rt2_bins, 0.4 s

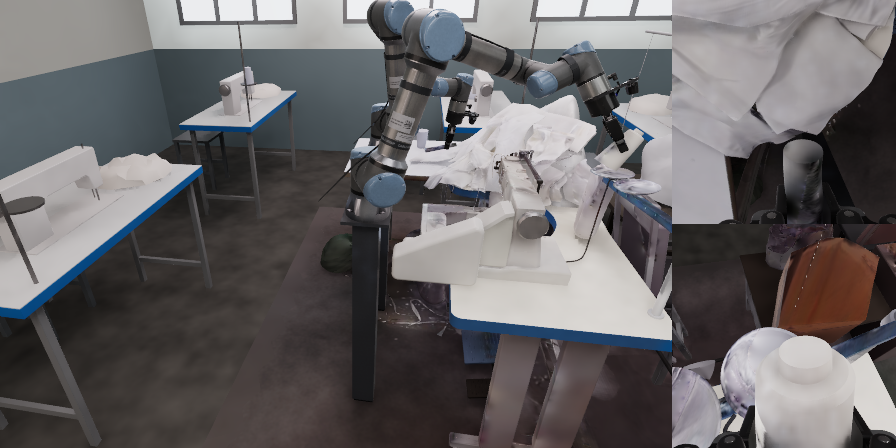R 734 -289 396, 49 -31 -81, -30 -94 17, 59. L 291 384 164, -15 3 -99, -4 -100 -2, 26. Camera 144 -1607 812, -17 86 -48, 98 18 -2

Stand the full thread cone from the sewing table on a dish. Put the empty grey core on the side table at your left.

0 134 138 131 127 120 127 197 116 140 120 128 133 129 254
